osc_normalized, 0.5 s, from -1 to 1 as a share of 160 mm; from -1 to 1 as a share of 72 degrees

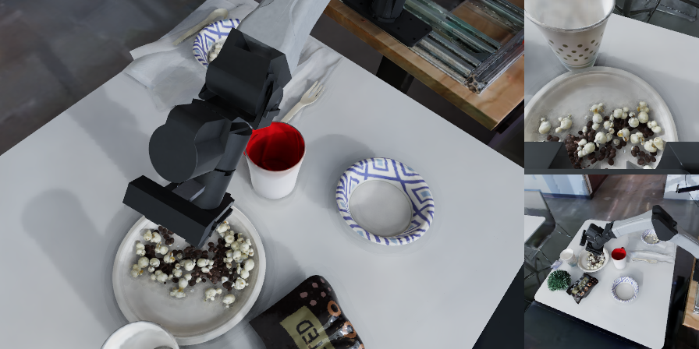R 602 128 51, 66 13 -74, 33 -93 13, 28. Camera 648 329 578, -31 -34 -88, -74 67 0

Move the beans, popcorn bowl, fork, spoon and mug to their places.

[-0.127, -0.028, 0.345, 0.000, 0.014, 0.000, 0.24]
